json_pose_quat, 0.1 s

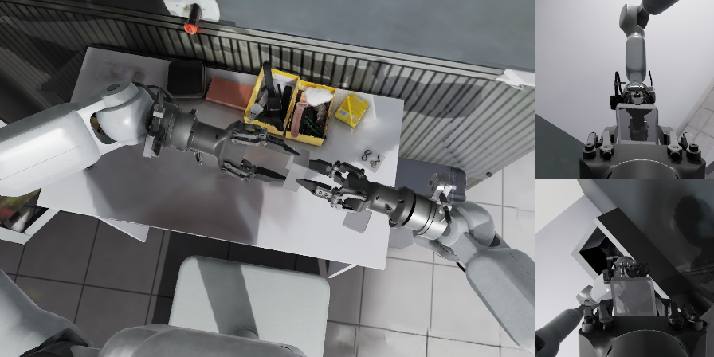R 378 -88 343, 14 98 16, 77 0 -64, 61. L 382 -61 350, -13 -98 -15, -60 20 -78, 56. Camera 143 -63 1113, 27 4 -96, 16 -99 0
{"right": {"position": [0.378, -0.088, 0.343], "rotation": [0.668, -0.606, -0.230, -0.365], "gripper": 0.061}, "left": {"position": [0.382, -0.061, 0.350], "rotation": [0.254, 0.201, -0.732, 0.599], "gripper": 0.056}}

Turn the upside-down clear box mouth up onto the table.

{"right": {"position": [0.377, -0.088, 0.343], "rotation": [0.668, -0.607, -0.230, -0.364], "gripper": 0.053}, "left": {"rotation": [0.253, 0.202, -0.732, 0.599], "gripper": 0.050}}
